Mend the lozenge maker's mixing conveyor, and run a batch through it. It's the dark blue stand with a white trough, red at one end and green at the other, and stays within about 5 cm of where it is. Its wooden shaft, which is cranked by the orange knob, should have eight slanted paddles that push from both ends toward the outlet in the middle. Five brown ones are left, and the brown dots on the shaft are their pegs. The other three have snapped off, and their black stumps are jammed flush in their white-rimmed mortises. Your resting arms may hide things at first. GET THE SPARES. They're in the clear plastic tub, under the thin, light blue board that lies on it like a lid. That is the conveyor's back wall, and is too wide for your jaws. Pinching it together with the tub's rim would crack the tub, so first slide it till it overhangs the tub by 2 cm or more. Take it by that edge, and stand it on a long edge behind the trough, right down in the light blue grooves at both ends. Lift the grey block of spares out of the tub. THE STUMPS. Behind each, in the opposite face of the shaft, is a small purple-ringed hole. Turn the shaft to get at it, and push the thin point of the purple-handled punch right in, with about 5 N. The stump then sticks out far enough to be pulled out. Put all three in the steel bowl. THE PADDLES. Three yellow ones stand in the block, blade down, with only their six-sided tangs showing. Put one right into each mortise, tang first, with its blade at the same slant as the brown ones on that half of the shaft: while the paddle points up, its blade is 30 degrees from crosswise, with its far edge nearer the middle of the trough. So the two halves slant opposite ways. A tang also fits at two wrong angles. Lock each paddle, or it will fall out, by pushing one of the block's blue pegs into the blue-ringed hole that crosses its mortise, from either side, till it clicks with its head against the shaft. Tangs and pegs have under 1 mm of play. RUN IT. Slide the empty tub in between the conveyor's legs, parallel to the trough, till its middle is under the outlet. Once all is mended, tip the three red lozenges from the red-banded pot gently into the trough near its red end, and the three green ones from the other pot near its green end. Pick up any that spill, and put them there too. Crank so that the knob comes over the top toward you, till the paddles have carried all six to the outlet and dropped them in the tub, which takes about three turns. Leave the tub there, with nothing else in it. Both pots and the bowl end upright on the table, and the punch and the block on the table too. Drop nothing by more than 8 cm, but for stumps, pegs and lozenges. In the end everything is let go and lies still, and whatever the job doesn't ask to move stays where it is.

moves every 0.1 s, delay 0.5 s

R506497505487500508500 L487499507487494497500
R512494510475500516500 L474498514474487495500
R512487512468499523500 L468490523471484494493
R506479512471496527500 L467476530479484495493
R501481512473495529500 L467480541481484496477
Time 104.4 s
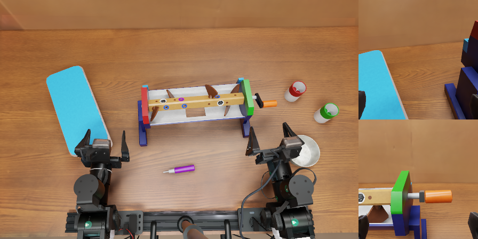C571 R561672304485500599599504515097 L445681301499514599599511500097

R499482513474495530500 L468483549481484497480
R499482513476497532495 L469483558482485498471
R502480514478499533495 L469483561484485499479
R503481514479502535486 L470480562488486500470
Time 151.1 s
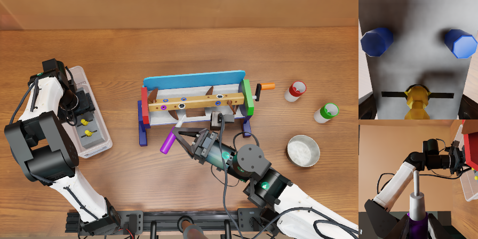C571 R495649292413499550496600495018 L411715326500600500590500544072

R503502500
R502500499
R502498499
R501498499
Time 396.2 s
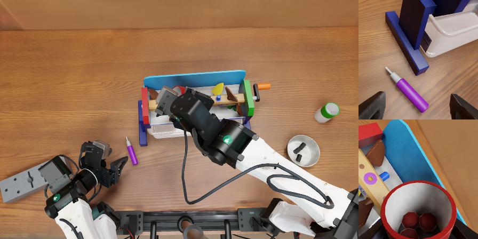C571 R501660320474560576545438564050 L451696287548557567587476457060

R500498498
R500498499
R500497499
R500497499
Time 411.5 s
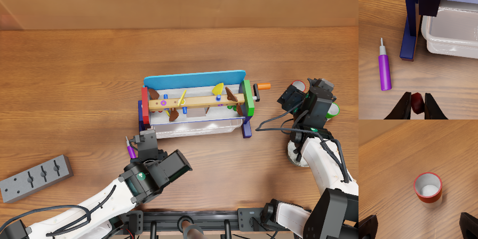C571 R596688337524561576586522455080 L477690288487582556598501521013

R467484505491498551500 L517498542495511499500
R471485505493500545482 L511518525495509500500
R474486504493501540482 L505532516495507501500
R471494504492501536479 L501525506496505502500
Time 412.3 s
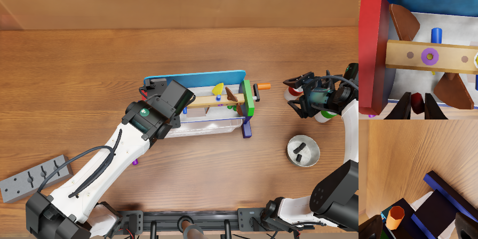C571 R581679334450570551531569435063 L485677315496589546599497513013

R473514518497501511500 L502504500
R482511512497501508500 L501503500
R486512501494500508500
R490514496494499507500
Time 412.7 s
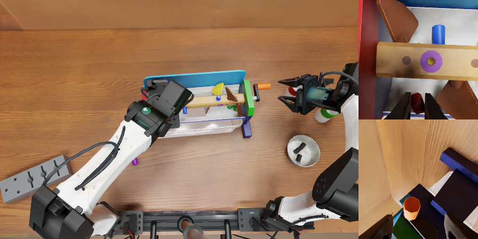C571 R574679338437559550513572432051 L484681314495590543599500511013

R491514496496498506500
R491513495496498505500
R491513495496497505500
R492510496497497504500
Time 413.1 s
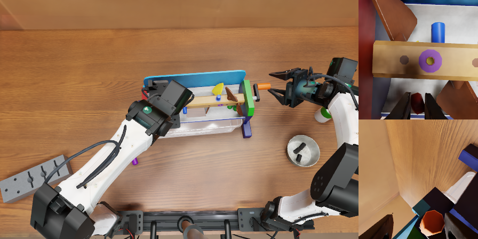C571 R570680343436556552509574433051 L485682314495591542599500511013

R494505498499498503500
R496501498
R498499499
hold
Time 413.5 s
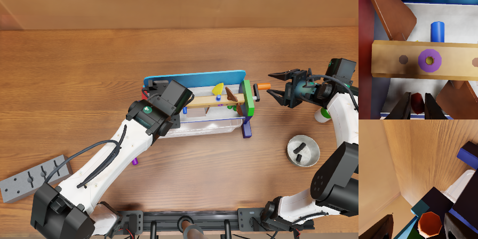C571 R569682343434556551507572431051 L485682314495591541599500511013

hold
hold
L501499501501500500514
L501499501501500500510
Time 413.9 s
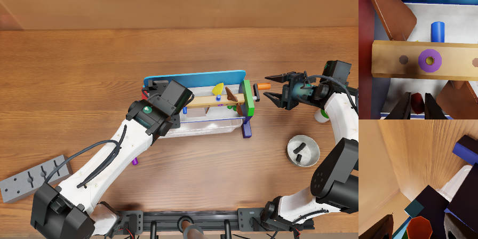C571 R567683342432554549506571429051 L485682314495591541599500511013

L500499501501500500505
hold
hold
hold
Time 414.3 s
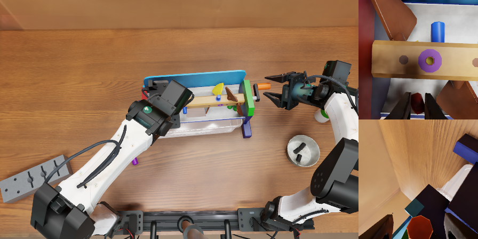C571 R567683342432554549506571430051 L485682314495591541599500511017

hold
hold
L504478496503501498500
L509455491506502496500
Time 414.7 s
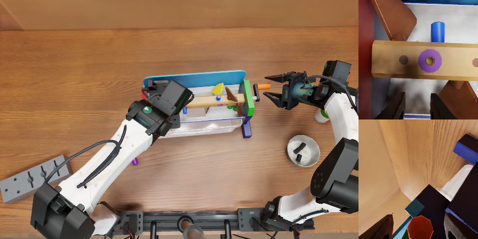C571 R567683342432554549506571430051 L485682315496591542599500511023

L508456484507504497500
L508462481509505496500
L508483479515510497500
L511499480521514496500
L511515476526519498500
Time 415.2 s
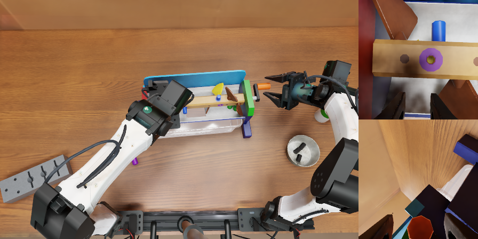C571 R567683342432554549506571430051 L484681313495591540599501510023

L510522474528521500500
L509526474529520502519
L508527475529519503519
L505532478527516504528
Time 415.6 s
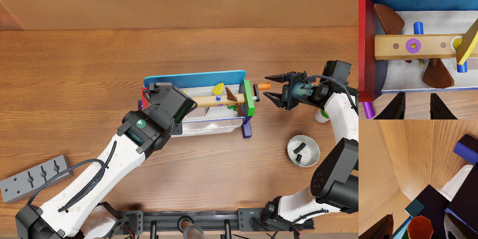C571 R567683342432554549506571430051 L489672309505585552600494501023

L503537480526514506519
L498529486516508508509
L494521490506504511500
L496508496502501507500
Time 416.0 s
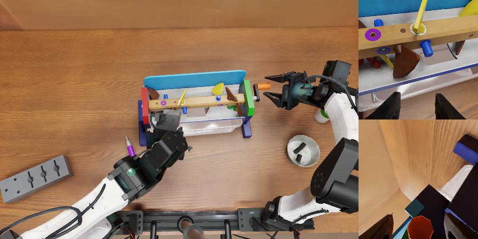C571 R567683342432554549506571430051 L497679301530556577595487473041

L499503497502501503500
L499504497
L499505497
L499504497
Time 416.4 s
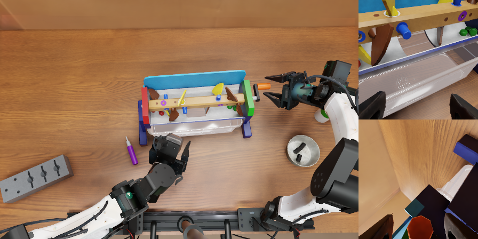C571 R567683342432554549506571430051 L498687297538540584592497460060

hold
hold
hold
hold
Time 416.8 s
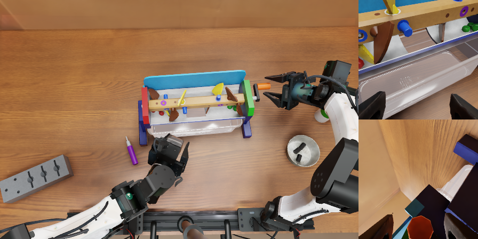C571 R567683342432554549506571430051 L498687297537539584592499460060

hold
hold
hold
hold
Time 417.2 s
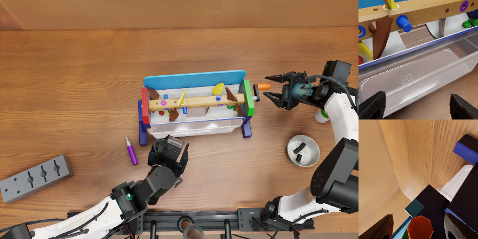C571 R567683342432554549506571430051 L498688296537540584591500459060

hold
R500500500500500500462
R500500500500500500462
R500500500500500500483
R500499500500500500492
R500499500500500500492
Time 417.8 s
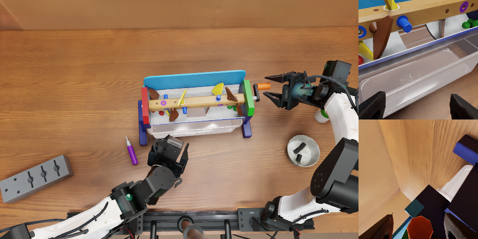C571 R567683342432554549506571430051 L498688296537539584591500459060

R500499500500500500492
R502480504504500499490
R505462506507500498490
R507456502507501498490
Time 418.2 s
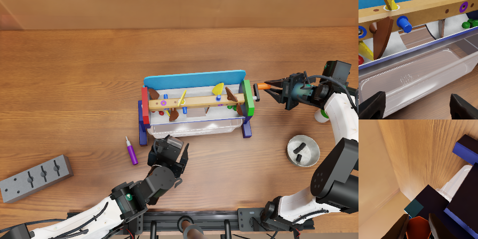C571 R567683342432555549506571430021 L498688296537539584591500459060

R509456497508502498490
R508469488505501499490
R505480479502501500490
R505485476
R505490474503500500490
R504496474503500500490
